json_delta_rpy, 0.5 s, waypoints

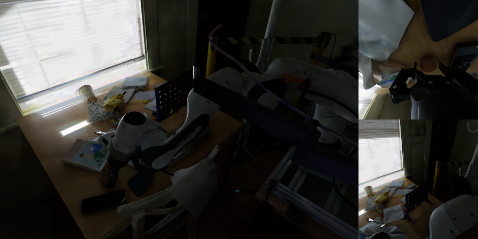R 556 673 21, 27 30 -91, -74 67 0, 75. Camera -19 880 784, 52 -57 -63, -73 -68 1

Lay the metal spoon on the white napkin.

{"arm": {"position": {"x": 30.9, "y": -58.8, "z": 42.4}, "rotation": {"roll": 2.4, "pitch": -2.8, "yaw": -12.1}, "grip": 0.74}}
